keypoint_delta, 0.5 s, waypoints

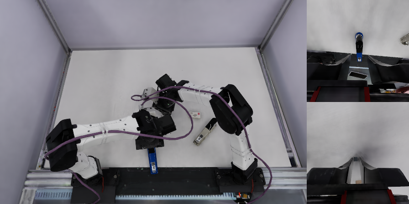R 25 946 486, -42 90 11, 24 -1 97, 25. L -40 856 282, -3 96 29, 99 0 12, 57. Camera 963, -3 87 50, 100 3 0

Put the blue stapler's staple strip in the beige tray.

R527466492510501534509501494 L500501500504500501495499499
